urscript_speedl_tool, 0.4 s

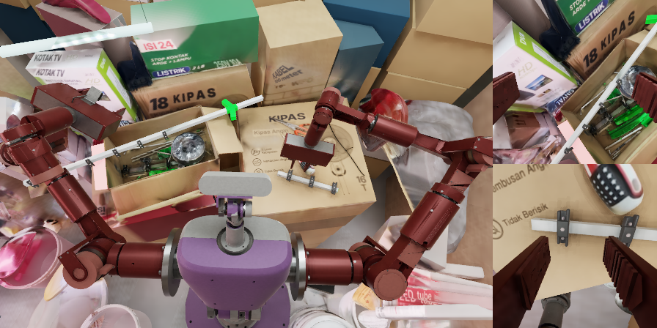R 207 879 476, -4 100 1, 97 4 -23, 42. L -384 574 509, 4 61 79, 84 40 -35, 92. Camera 1027, 1 88 48, 100 -1 0

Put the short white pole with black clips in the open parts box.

speedl(in_tool([-0.017, 0.137, 0.025, -0.09, 0.01, 0.14]), a=5) # right
rq_move(139) # right
speedl(in_tool([0.000, 0.000, 0.000, 0.00, 0.00, 0.00]), a=5) # left
rq_move(0) # left
